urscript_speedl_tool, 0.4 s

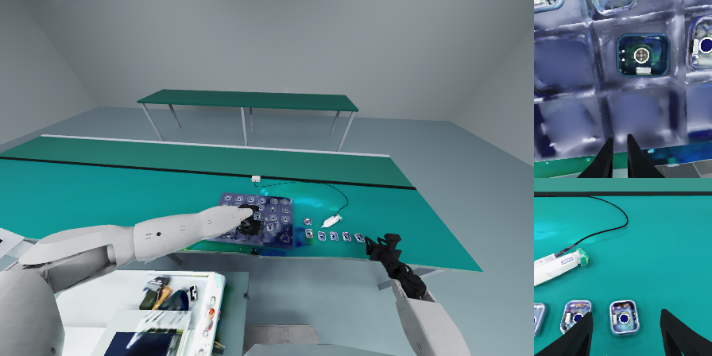R 484 676 292, 10 40 91, 99 -1 -11, 50. L -78 711 346, 4 99 16, 97 -1 -23, 11. Base. Camera 785, 0 70 72, 100 0 0

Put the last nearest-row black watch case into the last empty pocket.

speedl(in_tool([0.000, 0.000, 0.000, 0.00, 0.00, 0.00]), a=5) # right
rq_move(110) # right
speedl(in_tool([0.026, 0.142, -0.011, -0.04, 0.00, 0.12]), a=5) # left
rq_move(227) # left
set_base([0.000, 0.000, 0.000])
